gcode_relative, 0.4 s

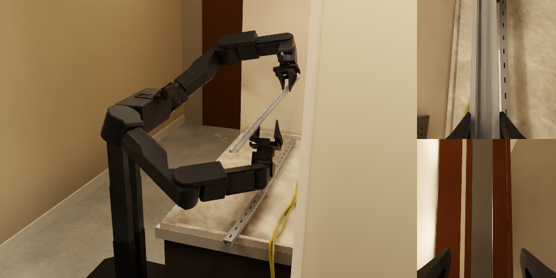R 608 -44 291, -6 52 85, -100 1 -7, 60. L 608 278 337, 15 -63 -76, -98 0 -19, 23. Base. Camera 942 -1594 805, -32 88 -34, 94 34 0

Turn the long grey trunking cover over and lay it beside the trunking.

T1 G91 G1 X6.0 Y1.0 Z37.9 A-0.7 B-0.2 C0.4 S46.7
T2 G91 G1 X0.0 Y0.0 Z0.0 A0.0 B0.0 C0.0 S0.0
